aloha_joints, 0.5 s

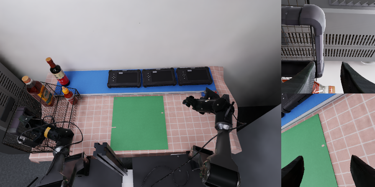R joints -23 58 -42 32 60 -9, 236 -277 201, 48 32 -82, -28 -83 -49, 59. L joints 12 52 -12 -66 -61 -47, 169 507 270, 44 90 2, -1 -1 100, 33. Camera -140 -20 965, 51 -1 -86, -5 -100 -2
[0.205, 0.913, -0.203, -1.150, -1.064, -0.814, 0.33, -0.406, 1.012, -0.741, 0.562, 1.046, -0.161, 0.59]

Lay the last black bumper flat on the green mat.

[0.204, 0.913, -0.203, -1.151, -1.049, -0.817, 0.32, -0.406, 1.012, -0.741, 0.562, 1.046, -0.161, 0.60]
